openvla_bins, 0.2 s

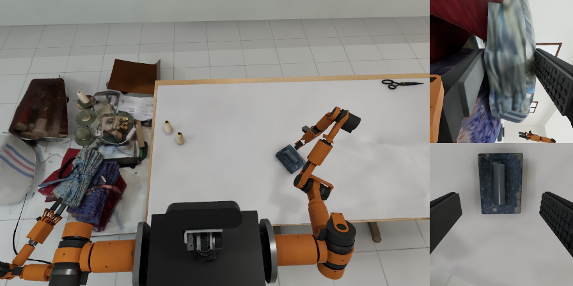R 430 7 1299, -8 37 93, 83 -49 27, 71. L -721 280 1247, 36 -78 52, 4 -54 -84, 45. Camera 1359, 1 -48 -88

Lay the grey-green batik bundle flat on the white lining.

128 128 128 128 128 128 255 127 127 126 129 128 128 0
